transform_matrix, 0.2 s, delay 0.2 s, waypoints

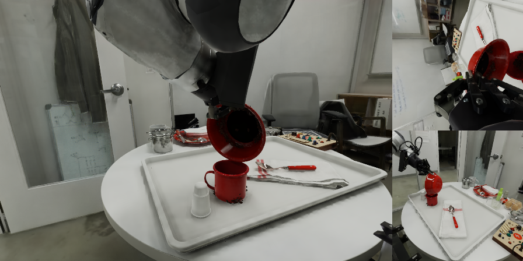R 488 185 247, 35 -82 -45, -16 42 -89, 7. Camera 124 483 300, 86 -45 -25, -47 -88 -3
matrix: -0.922 -0.161 0.351 0.488 -0.386 0.416 -0.823 0.185 -0.013 -0.895 -0.446 0.247; gripper: 0.007

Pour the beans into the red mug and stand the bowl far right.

matrix: -0.918 -0.156 0.364 0.483 -0.396 0.351 -0.848 0.196 0.005 -0.923 -0.384 0.242; gripper: 0.000
